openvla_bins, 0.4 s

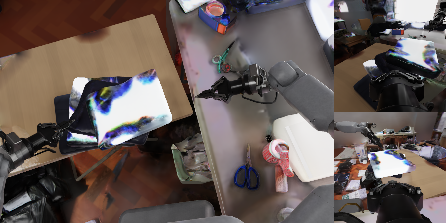R 105 -53 1098, -89 20 41, -5 -94 34, 0. L -332 35 1094, 60 -44 67, 73 64 -24, 0. Camera 1187, 0 -35 -94

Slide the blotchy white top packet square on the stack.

79 130 152 128 120 112 0 144 119 138 126 129 136 0
